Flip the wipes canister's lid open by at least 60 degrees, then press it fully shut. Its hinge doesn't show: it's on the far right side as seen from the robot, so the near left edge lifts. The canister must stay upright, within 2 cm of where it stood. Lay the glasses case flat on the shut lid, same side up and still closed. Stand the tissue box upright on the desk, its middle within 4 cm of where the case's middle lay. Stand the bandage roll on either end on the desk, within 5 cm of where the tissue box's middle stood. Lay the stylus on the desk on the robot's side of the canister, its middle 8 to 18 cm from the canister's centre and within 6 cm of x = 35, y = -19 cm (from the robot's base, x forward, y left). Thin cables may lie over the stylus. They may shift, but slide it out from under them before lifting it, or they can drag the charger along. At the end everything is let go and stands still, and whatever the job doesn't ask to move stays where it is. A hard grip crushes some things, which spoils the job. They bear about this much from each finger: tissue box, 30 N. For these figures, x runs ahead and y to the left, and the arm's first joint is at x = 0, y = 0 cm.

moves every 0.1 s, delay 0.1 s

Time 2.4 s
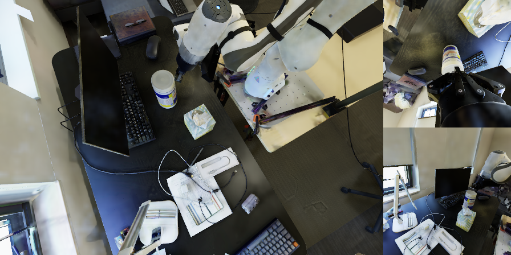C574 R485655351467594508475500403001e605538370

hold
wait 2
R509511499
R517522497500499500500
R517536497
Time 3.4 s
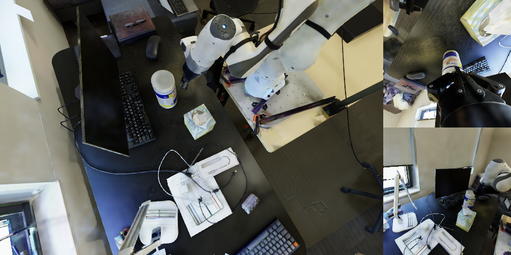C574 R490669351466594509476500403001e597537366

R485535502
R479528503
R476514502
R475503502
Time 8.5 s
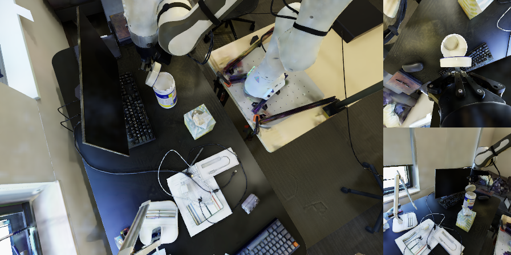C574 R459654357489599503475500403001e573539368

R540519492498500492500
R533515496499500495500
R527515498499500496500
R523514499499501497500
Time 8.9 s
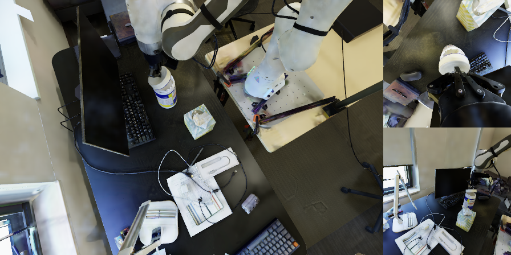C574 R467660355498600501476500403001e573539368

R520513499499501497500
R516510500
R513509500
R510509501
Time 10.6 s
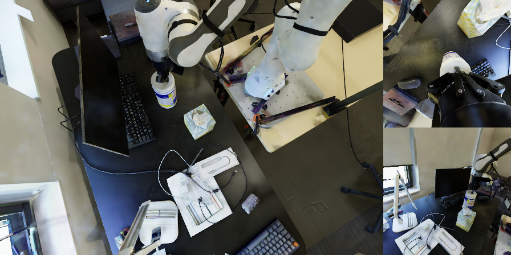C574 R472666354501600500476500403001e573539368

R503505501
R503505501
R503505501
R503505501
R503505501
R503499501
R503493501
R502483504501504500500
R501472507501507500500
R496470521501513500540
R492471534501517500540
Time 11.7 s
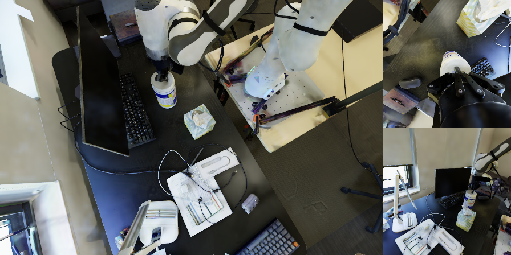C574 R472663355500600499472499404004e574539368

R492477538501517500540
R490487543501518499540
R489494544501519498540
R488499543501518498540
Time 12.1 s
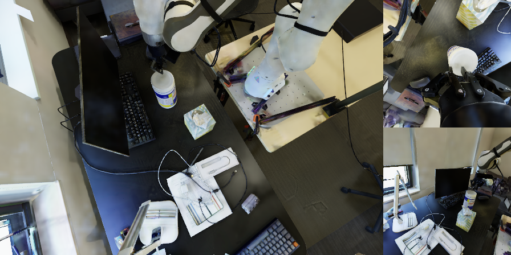C574 R468659367498600499457498410041e574538370

R486505544501519498540
R484509545501519498538
R483510544501519498529
R480512544501519498520
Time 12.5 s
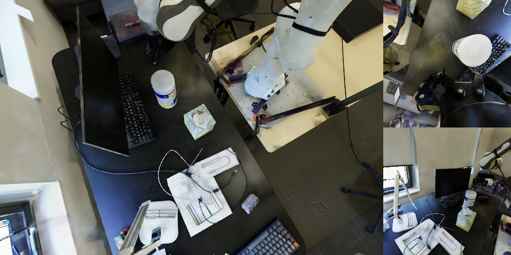C574 R465662379499600499442499419077e570539372

R479513545501520499510
R478513543501519499500
R478514544501520500500
R477514544500520500500
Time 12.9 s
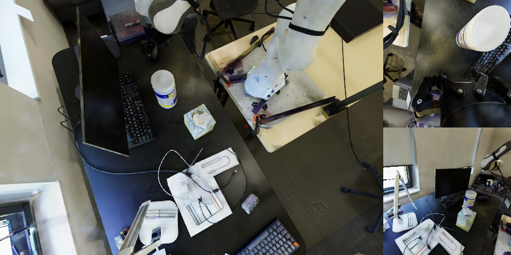C574 R461666392501600500428500430088e563542374

R477514542500519500500
R477514543500520500500
R477515544501520500500
R477515542501519500500
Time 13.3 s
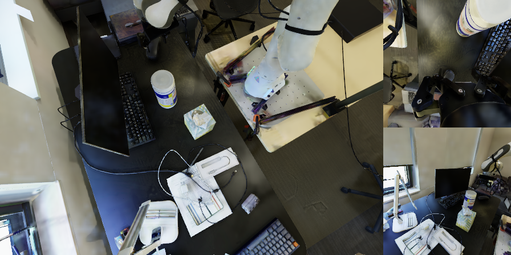C574 R457670403501600499418500443088e556545377

R477516543501520500500
R477517543500520501500
R477517542500520501500
R478520543500520501500
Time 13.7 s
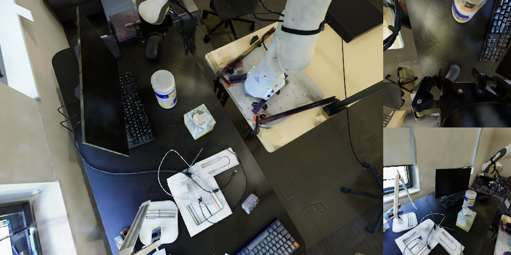C574 R453676414501600500409500458088e548549380

R478522543501520500500
R478522541501519500500
R478525540500519500500
R478527538500519500500
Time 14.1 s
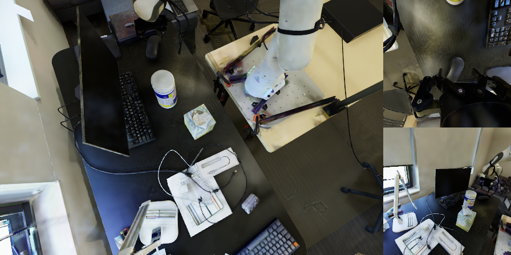C574 R448683427501600500403501477088e540556384

R480526535500518500500
R483520527501515500500
R485519520501513501500
R487516515500511501500
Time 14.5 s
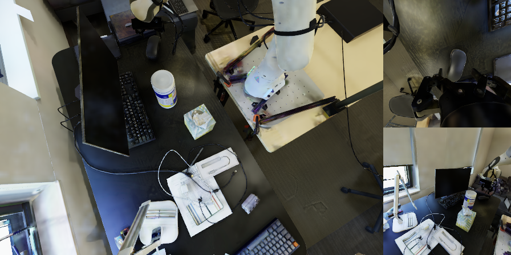C574 R445691435501600500400501491088e533563386

R489515512500510501500
R490513511500509501500
R491510511500509501500
R492508510500508501500
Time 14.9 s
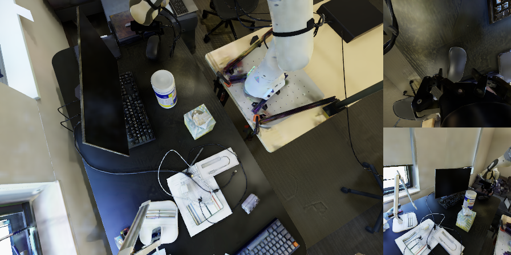C574 R443696436501600500400501498088e530566387

R492507509500507501500
R492506509500507501500
R493507509500507501500
R493505508500506501500
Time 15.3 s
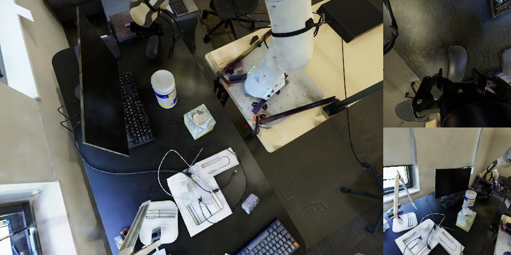C574 R443699437501600500400501502088e529568388

R494502507500505501500
R494499506500504501500
R494498505500503501500
R494497505
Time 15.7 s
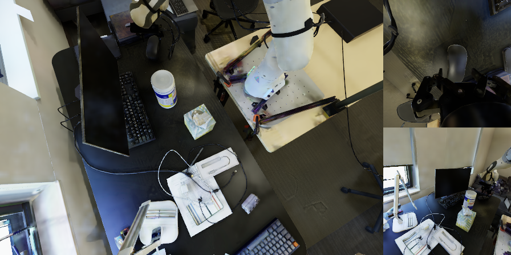C574 R443700438501600500400501504088e528570388

R495497505
R496498504
R497499502
hold
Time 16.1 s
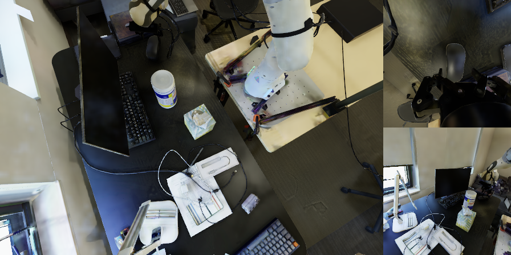C574 R441699440500600500400500506088e528570389

hold
R500501497
R501500498
hold
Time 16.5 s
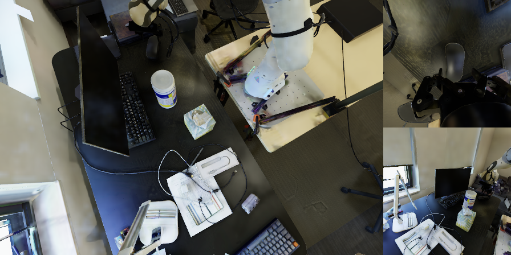C574 R441700439499600500400499507088e527570389

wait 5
R499508502
R497518504
R496528505
R496536505
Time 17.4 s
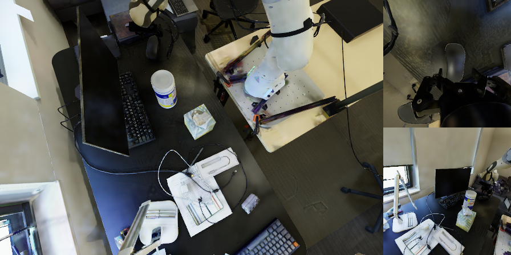C574 R441702439500600499400501507088e526572390

R495539504
R493538504
R492533504
R492527504
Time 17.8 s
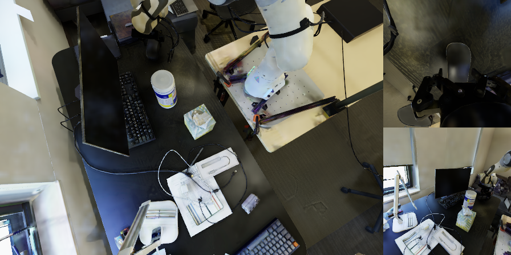C574 R442712439502600499400503507088e523577391

R492521504
R493516504501499503500
R493511504501499503500
R493507504501499503500
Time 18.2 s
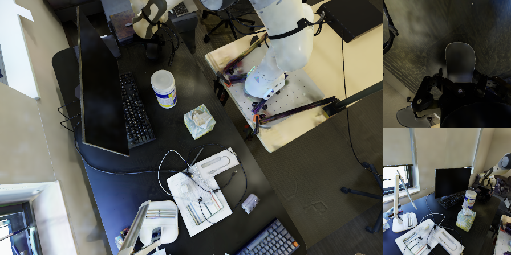C574 R442718440503600499400503507088e521581392

R494504504501499503500
R494503504501499503500
R495502503501499503500
R495502503501499503500
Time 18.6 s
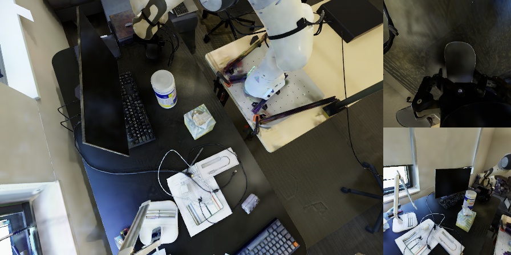C574 R441718440502600499400502508088e521582392

R496503502501499502460
R498502502501499501460
R499501501500499500460
R500500500500499500460
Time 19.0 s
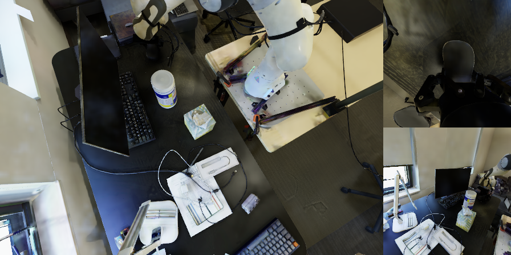C574 R440719440500600500400500507068e521583392

R500499500500500500460
R500499500500500500460
R500500500500500500460
hold
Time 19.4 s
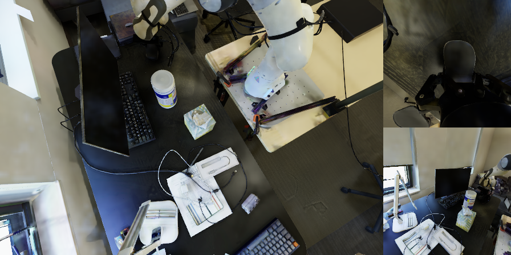C574 R440719440500600500400500507068e521583392

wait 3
R500493500
R500487500
R500475500
R501465500
R504450499
R507440497
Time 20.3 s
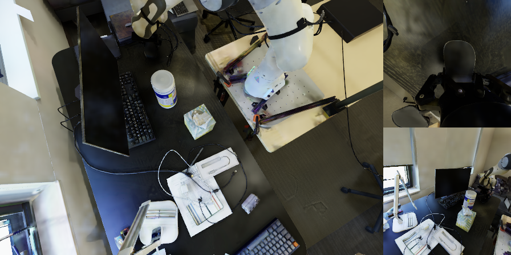C574 R437714442498600500400498506068e522580392

R510451495
R513466494500500497490
R517483494500500496490
R518493495500500496490
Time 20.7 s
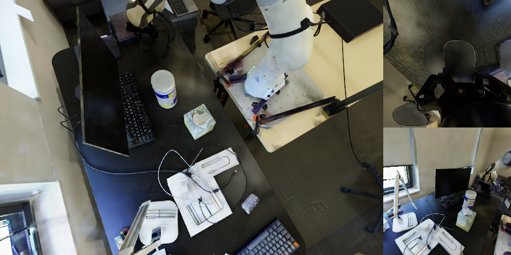C574 R436703442497600500400497506068e524575390

R518496495500500496490
R516494496500500496490
R513492497500500497490
R508492497
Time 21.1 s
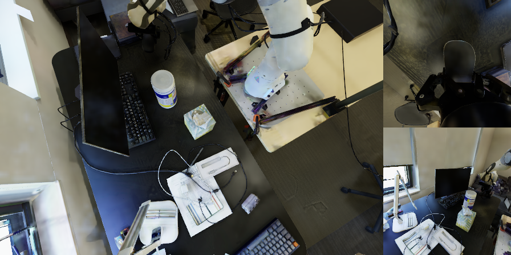C574 R439703441499600499400499506068e525574390

R504494498
R502497499
hold
R499502501
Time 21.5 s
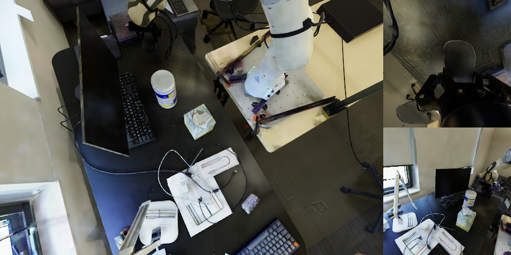C574 R440701440500600499400500506068e526572389

R498503501
R498502501
R498502501
R498502501
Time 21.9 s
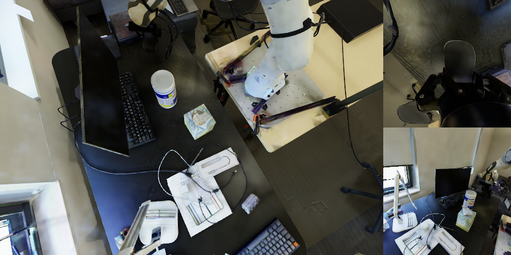C574 R441701440500600499400500507068e527571389

R498502501
R498502501
R498502501
R499486498
R500469495
R504451482
R509437469
R516433454
R523436444
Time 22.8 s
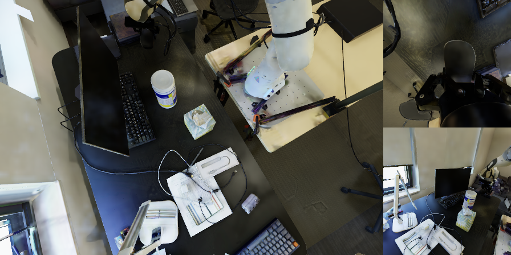C574 R439688435500600501400500506068e532565385

R529444437
R532451434
R532461440
R530468446
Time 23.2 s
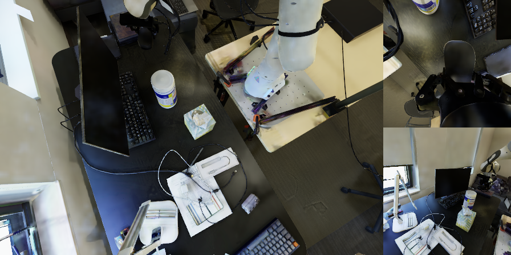C574 R444673417500600501400500506068e542553378

R528472452
R522480468
R521481468
R520481466
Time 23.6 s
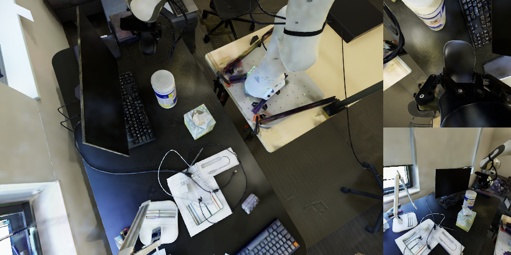C574 R449667405500600500400500507068e552547374

R521480460
R517483467
R518483464
R518484462
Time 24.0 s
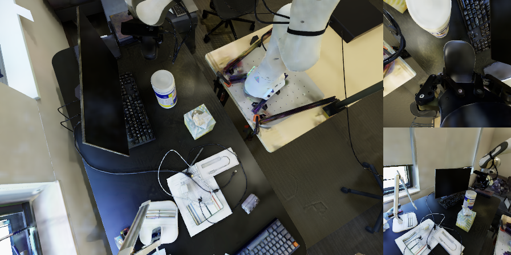C574 R453663395500600501400500507068e558544372

R520483457
R516486465
R517486463
R518487461
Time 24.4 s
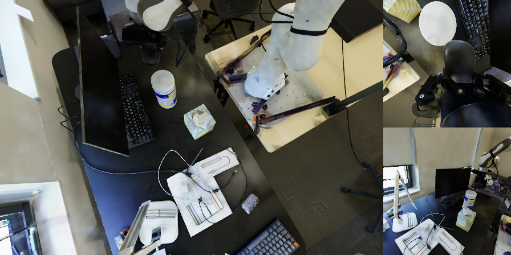C574 R457660385500600500400500507068e563542371

R520487456
R517489464
R517490463
R518492462
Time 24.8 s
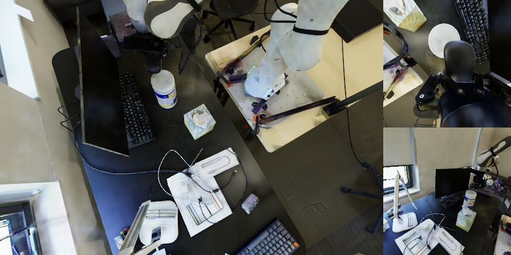C574 R460657374500600500400500507068e568540370

R519492457
R516493466
R515498467
R514503471
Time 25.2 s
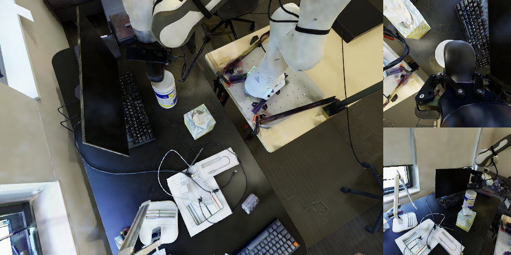C574 R464657364501600500400501507068e571539370

R513506473
R510505478
R505508486
R502509493
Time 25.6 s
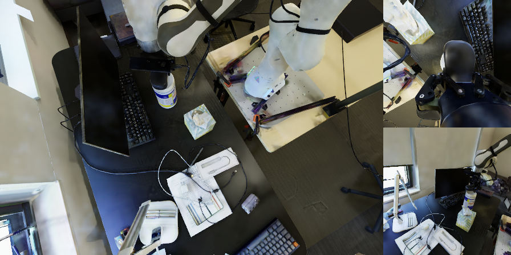C574 R468659357503600500400503507068e572539369

R500511497
R499511498
R497510498
R496510497
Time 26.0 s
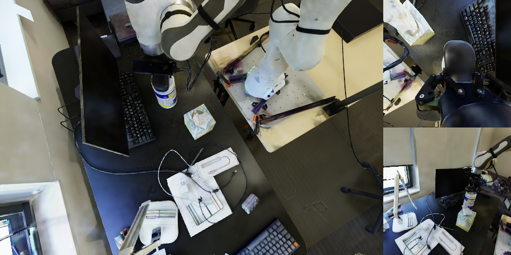C574 R469662356502600500400502507068e572539368

R495510497
R495511497
R496511497
R496508497
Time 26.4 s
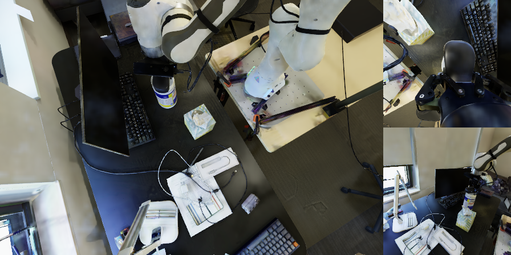C574 R469664356502600501400502507068e570539368

R496505497
R495502496
R495501496
R497501496
